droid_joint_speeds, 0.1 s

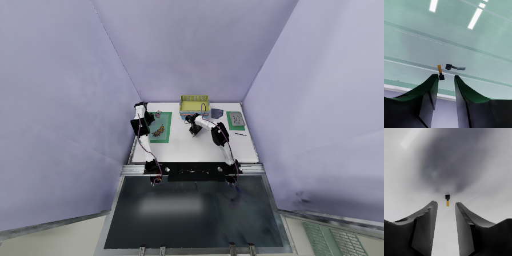R joints 40 131 108 -67 9 82, 322 -9 34, 12 -12 -99, -65 -76 1, 29. L joints 16 146 131 -77 8 85, 455 455 20, 1 -13 -99, -93 -38 4, 23. Camera -169 17 954, 52 -1 -85, -1 -100 1

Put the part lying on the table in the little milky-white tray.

[-0.01, 0.00, -0.08, 0.10, 0.00, -0.02, 0.64, 0.01, 0.03, -0.03, 0.03, 0.03, 0.01, 0.73]
